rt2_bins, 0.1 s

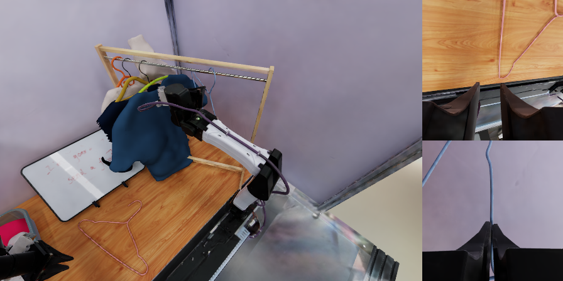R 357 -418 464, 61 -79 -6, 2 -6 100, 4. L 301 273 137, 1 -34 -94, 29 -90 33, 23. Camera -69 -51 834, 45 -44 -77, -70 -71 0

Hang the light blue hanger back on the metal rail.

0 124 128 128 130 137 127 255 128 128 128 128 128 128 186
